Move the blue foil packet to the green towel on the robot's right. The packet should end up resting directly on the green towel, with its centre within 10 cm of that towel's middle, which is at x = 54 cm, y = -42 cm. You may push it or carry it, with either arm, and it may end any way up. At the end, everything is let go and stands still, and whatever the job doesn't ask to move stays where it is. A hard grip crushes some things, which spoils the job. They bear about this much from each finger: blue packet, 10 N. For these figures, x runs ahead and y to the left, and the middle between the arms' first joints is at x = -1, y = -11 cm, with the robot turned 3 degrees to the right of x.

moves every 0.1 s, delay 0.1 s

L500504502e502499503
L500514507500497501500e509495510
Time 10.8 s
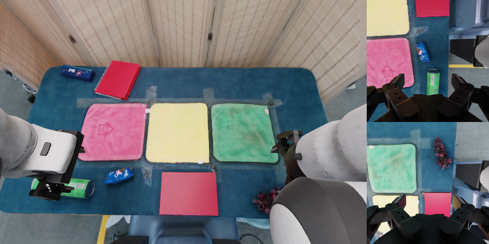C566 R553613268502600504498504400085e550531147 L428616270498600498495498400085e426530153

L500530514501494502500e517491522
L500545518501492503500e523488535
L499556518501491503500e523487543
L498562514501490502500e521489549
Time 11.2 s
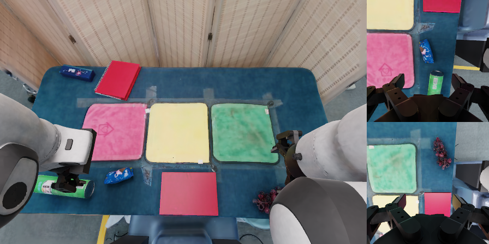C566 R553613268502600504498504400085e550531147 L428630275494600498504498400085e431527163

L498565510501489500500e516491553
L499564503501489499500e509494553
L501558499502489498500e502497551
L504551495502490497500e497500545
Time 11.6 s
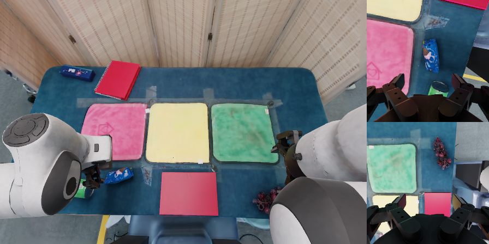C566 R553613268502600504498504400085e550531147 L427656277495600498520499402085e436524183

L505540494502491497500e494501537
L505528495501493497500e493502527
L504515497501496498500e495501515
L502505499e499501505
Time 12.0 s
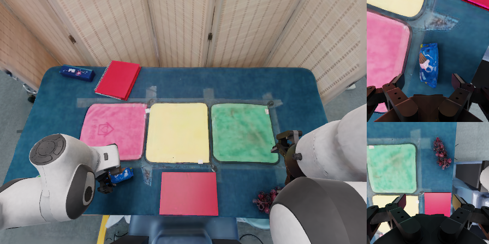C566 R553613268502600504498504400085e550531147 L428671275499600499531500405085e434524197

hold
hold
hold
hold
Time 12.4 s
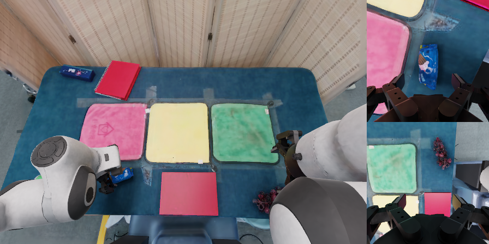C566 R553613268502600504498504400085e550531147 L429672275500600500532500405085e433524199

L500511500500499500487
L500521500500498500487
L500527500500497500490
L500522501
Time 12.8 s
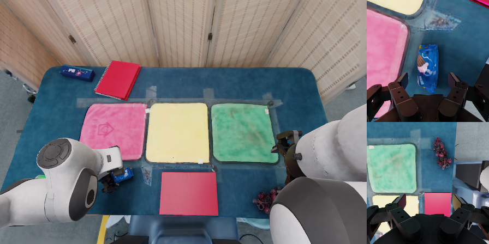C566 R553613268502600504498504400085e550531147 L429677274500600499534500406072e429525204

L500514502
L500508502
L500507501
L501508500
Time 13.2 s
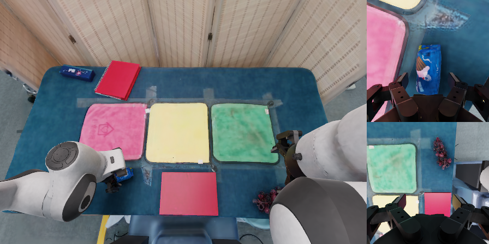C566 R553613268502600504498504400085e550531147 L428683275499600499535500406072e421527213

L502509500
L501509501
L500508501
L501508501
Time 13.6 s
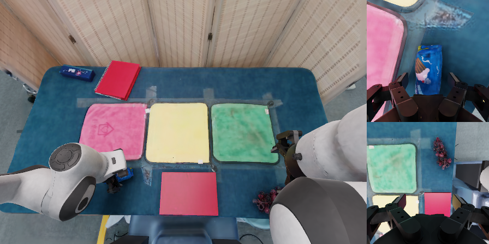C566 R553613268502600504498504400085e550531147 L429686275499600499535500406072e418529217

L501507500
L500504501
hold
hold
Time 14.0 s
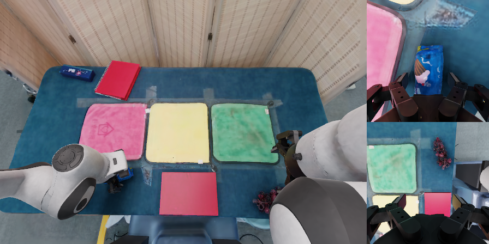C566 R553613268502600504498504400085e550531147 L429688275499600500535500406072e417530219

hold
hold
L501500500500499500466
L500500500500499500466
L500500500500500500469
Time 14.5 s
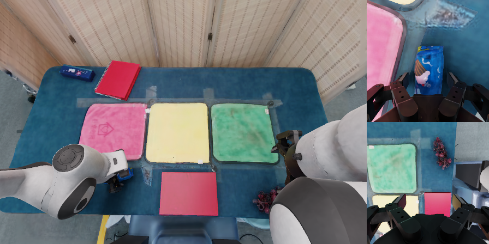C566 R553613268502600504498504400085e550531147 L429688275499600500536500407064e417530220

L500500500500500500478
L500499500500500500488
hold
L500491499
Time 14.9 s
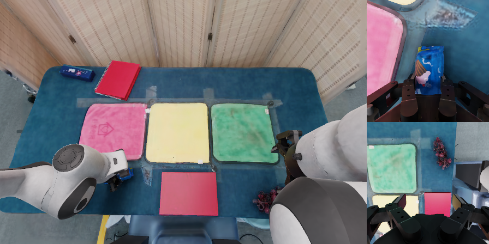C566 R553613268502600504498504400085e550531147 L429688275499600500535500407037e418530219

L500482499
L506469501
L515463504
L514475503
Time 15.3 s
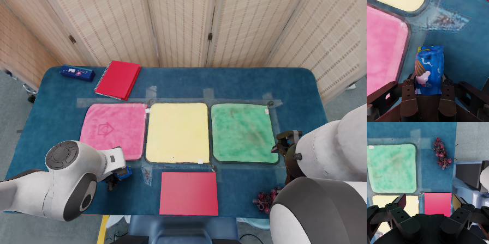C566 R553613268502600504498504400085e550531147 L430680276499600500536500407038e424526211

L506490500
L497504499
L497504500
hold
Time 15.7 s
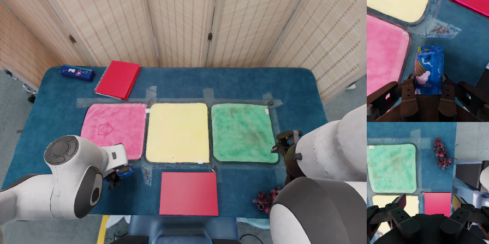C566 R553613268502600504498504400085e550531147 L432675276500600499536500407038e431525204

hold
hold
hold
hold
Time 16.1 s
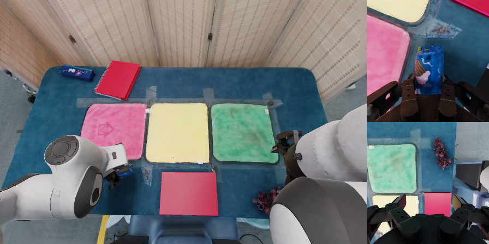C566 R553613268502600504498504400085e550531147 L433675276499600500535500407038e431525204

hold
L514500505
L527500510
L537500515
L533500514
L531501513
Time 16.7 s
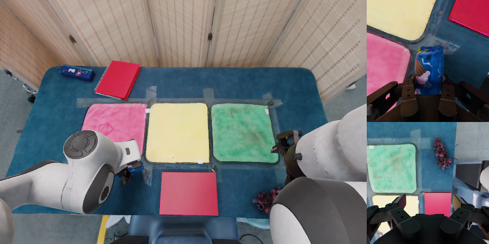C566 R553613268502600504498504400085e550531147 L443675280499600500535500407038e430525208

L533501513
L534501513
L532500514
L531500514
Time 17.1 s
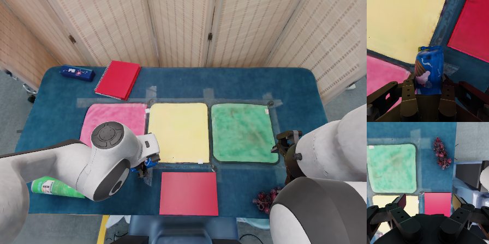C566 R553613268502600504498504400085e550531147 L457675285500600500536500407038e426528215

L532501514
L532501513
L532502513
L532501514
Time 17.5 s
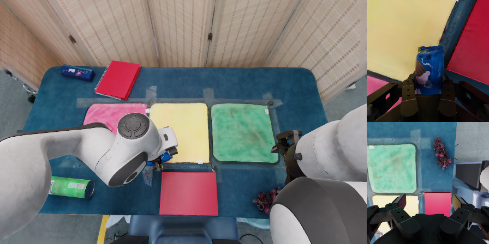C566 R553613268502600504498504400085e550531147 L471675290500600500536500407038e425531223

L532501514
L532501514
L531501514
L532502514
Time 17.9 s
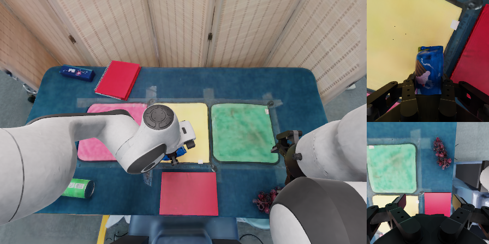C566 R553613268502600504498504400085e550531147 L485675296500600500536500407038e427535230

L532502514
L532502514
L532502514
L532502514
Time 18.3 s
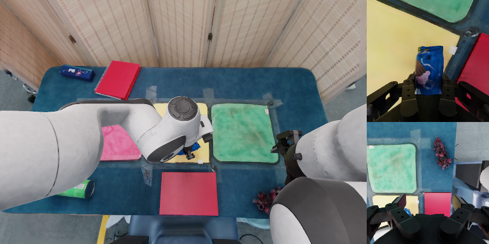C566 R553613268502600504498504400085e550531147 L498675301500600500536500407038e432540237

L532502514
L532501515
L532501515
L532502515
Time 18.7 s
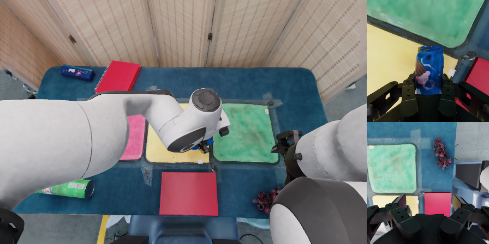C566 R553613268502600504498504400085e550531147 L512675306500600500536500407038e437546243

L532503514
L532503514
L533502514
L533501514
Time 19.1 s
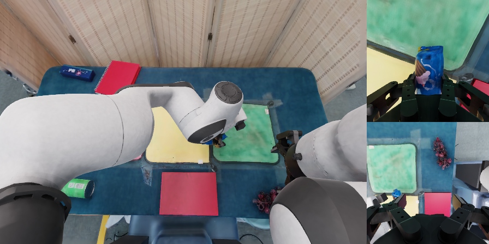C566 R553613268502600504498504400085e550531147 L526675312500600499536500407038e444554248

L532502515
L532502515
L532502515
L533503514
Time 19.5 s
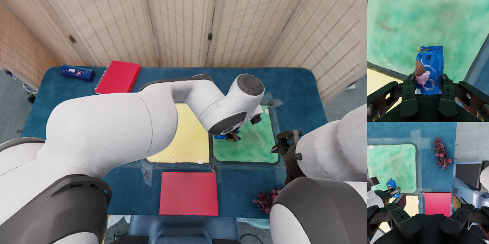C566 R553613268502600504498504400085e550531147 L539675317500600499536500407038e453562252

L532505514
L519505509
L514509508
L513511508
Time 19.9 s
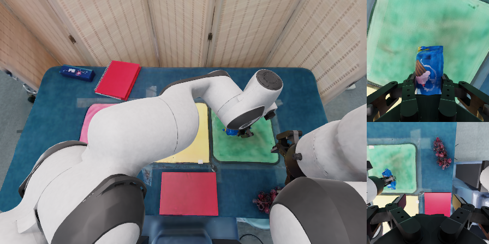C566 R553613268502600504498504400085e550531147 L550676321500600499536500407038e461572253

L517514508
L512510504
L504508503
L500509503
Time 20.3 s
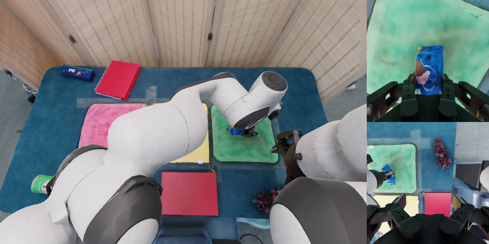C566 R553613268502600504498504400085e550531147 L555680323499600499536500407038e466579254

L502513502
L504512502
L503508502
L502508502
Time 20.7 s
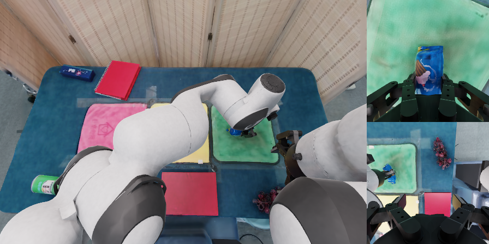C566 R553613268502600504498504400085e550531147 L556684323499600499536499407038e467582254

L502509502
L503509502
L502505502
L501502501
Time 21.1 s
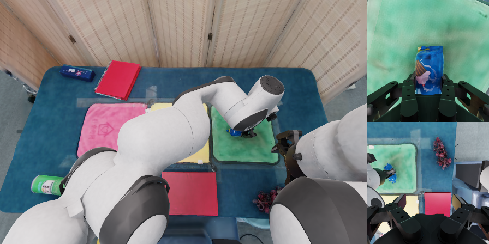C566 R553613268502600504498504400085e550531147 L557687324499600499536499407038e468584254

L500501501
L499502500
L499502500
L499502500
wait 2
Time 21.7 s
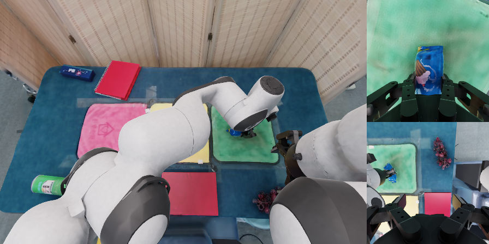C566 R553613268502600504498504400085e550531147 L557687324499600499536500407038e468584254

L500501500501500500540
L500500500501500500540
L500500500500500500540
L500499500500500500535
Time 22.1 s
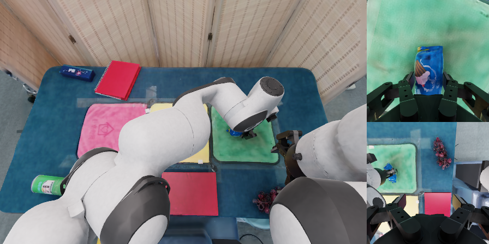C566 R553613268502600504498504400085e550531147 L557687324499600500535500407054e468584254

L500489500500500500526
L500479500500500500517
L500463499499500500508
L499456498
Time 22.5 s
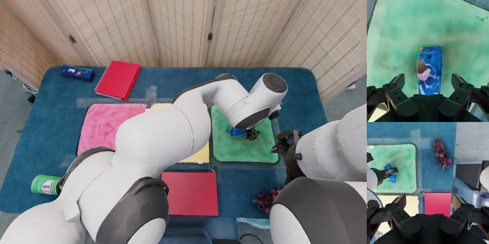C566 R553613268502600504498504400085e550531147 L557681324499600501536501407085e467581253

L499456499
L499459498
L500478498
L500494498
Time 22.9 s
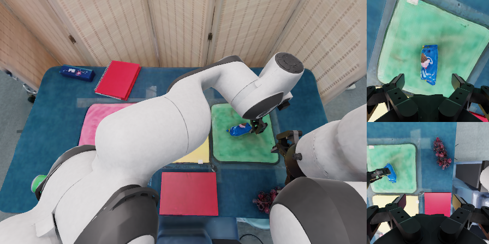C566 R553613268502600504498504400085e550531147 L557663324499600500536501407085e466573251

L500505499
L500503500
hold
hold
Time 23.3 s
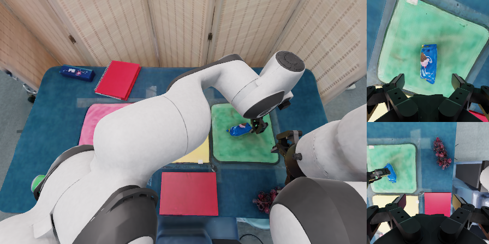C566 R553613268502600504498504400085e550531147 L557663324499600500536500407085e465573251

hold
hold
hold
hold
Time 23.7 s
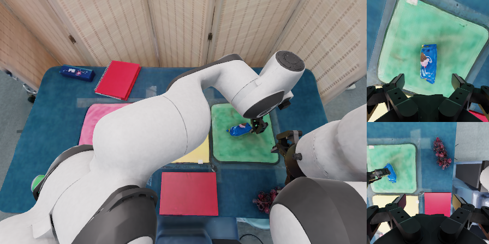C566 R553613268502600504498504400085e550531147 L557663324499600500536500407085e465573251

hold
hold
hold
hold
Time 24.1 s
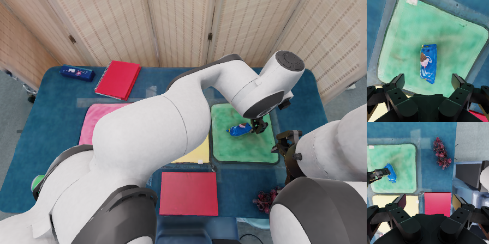C566 R553613268502600504498504400085e550531147 L557663324499600500536500407085e465572251

hold
hold
hold
hold
